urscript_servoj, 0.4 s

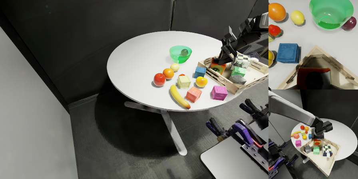R joints -32 134 103 -44 -40 -68, 455 -194 87, 51 44 -74, 66 -75 1, 65. Camera 37 514 559, 67 -23 -71, -40 -91 -8
servoj([-0.5598, 2.3470, 1.7994, -0.7644, -0.6932, -1.1838])
rq_move(32)

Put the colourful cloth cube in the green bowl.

servoj([-0.5421, 2.2359, 2.0201, -0.9722, -0.6920, -1.1804])
rq_move(173)
